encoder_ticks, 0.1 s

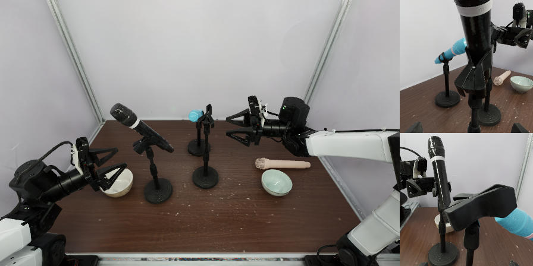R joints 26 91 53 38 -59 -4, 313 -92 282, 10 100 -1, 99 -10 7, 66. L joints -8 33 6 34 45 -6, 218 249 233, 59 -80 8, -80 -60 2, 76. Camera -172 6 645, 78 0 -63, 0 -100 0
2339,3082,2651,2476,1374,2003,66,1959,2422,2121,2430,2563,1981,76

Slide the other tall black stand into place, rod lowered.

2312,3175,2632,2609,1289,2053,65,1957,2422,2119,2442,2563,1980,76
